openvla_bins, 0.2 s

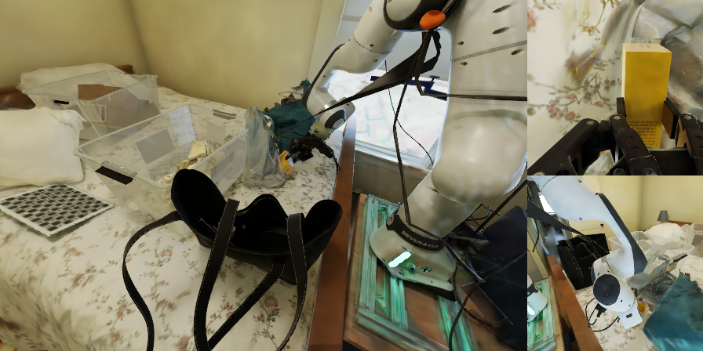R 129 -76 934, -62 62 48, -78 -46 -42, 37. Camera 603, 6 -78 -62

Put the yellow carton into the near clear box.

130 111 98 139 120 113 0
